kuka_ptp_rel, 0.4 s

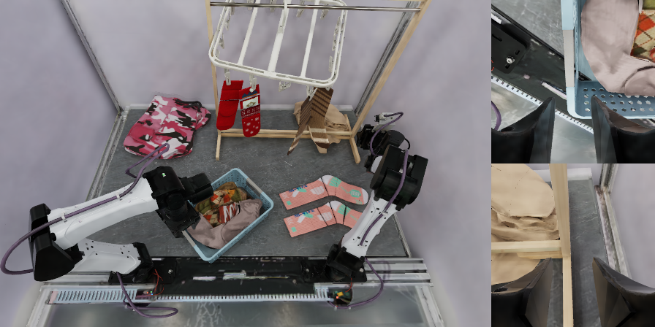R joints -30 117 61 44 -26 -6, 508 -507 105, 98 -5 -18, -5 -100 0, 39. L joints -58 69 62 -85 -12 -99, 89 158 150, 15 13 -98, 65 -76 -1, 33. Camera -193 1 891, 57 -2 -82, -1 -100 2

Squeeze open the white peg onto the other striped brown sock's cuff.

R: PTP_REL {A1 0.01, A2 -0.26, A3 -0.30, A4 0.17, A5 0.16, A6 0.12}
R: GRIP(40.3)
L: GRIP(33.4)
